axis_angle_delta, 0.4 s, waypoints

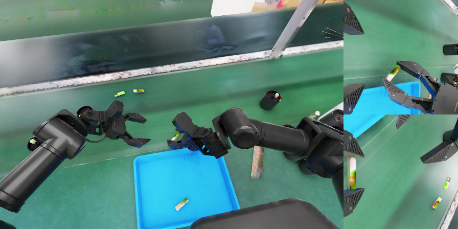R 432 4 77, 46 40 -79, 69 -73 3, 57. L 467 114 107, 4 -75 -66, -100 -5 0, 87. Camera 142 73 784, 49 -10 -87, -19 -98 0

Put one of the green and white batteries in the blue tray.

right position: -15.5 -1.8 -2.6; rotation: -0.44 0.49 0.75 18.3; gripper: 1.7
left gripper: 8.8
